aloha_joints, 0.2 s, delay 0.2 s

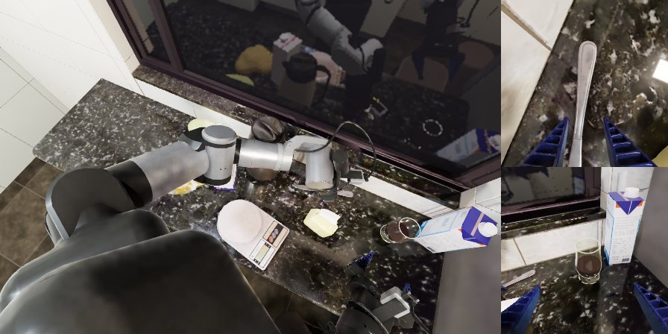R joints 9 -20 5 -135 -11 41 -80, 442 -217 180, 95 15 -27, 15 -99 -2, 103. L joints -67 22 -51 -54 53 60 85, 542 34 25, 36 -23 -91, -61 -79 -4, 40. Camera 156 -17 837, 24 33 -91, 81 -59 0
[-1.178, 0.391, -0.892, -0.938, 0.927, 1.056, 1.488, 0.38, 0.165, -0.351, 0.089, -2.351, -0.192, 0.714, -1.398, 1.00]

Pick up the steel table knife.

[-1.183, 0.381, -0.890, -0.912, 0.932, 1.044, 1.504, 0.38, 0.165, -0.351, 0.089, -2.351, -0.192, 0.714, -1.398, 1.00]
